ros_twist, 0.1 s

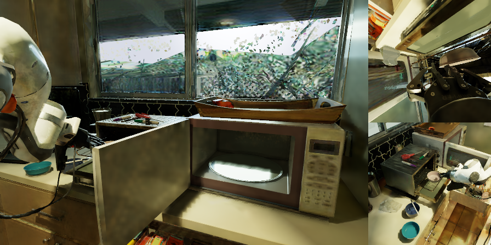R 597 57 173, 80 -28 -53, 45 86 22, 38. Camera 32 -610 437, 86 48 -18, 49 -87 -1

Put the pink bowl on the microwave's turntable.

twist: {linear: {x: 0.000, y: 0.000, z: 0.000}, angular: {x: 0.00, y: 0.00, z: 0.00}}
gripper: {position: 0.034}
